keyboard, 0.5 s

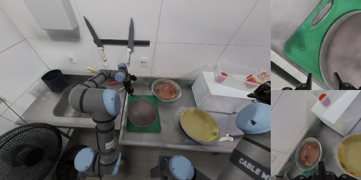R 473 322 252, 13 68 72, 54 56 -63, 0. L -48 815 653, 21 95 -24, 62 -32 -71, 40. Camera 938, 0 76 65, 100 0 0

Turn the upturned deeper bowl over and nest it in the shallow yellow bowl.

R> a36 f124 w109 k8 q7 j13
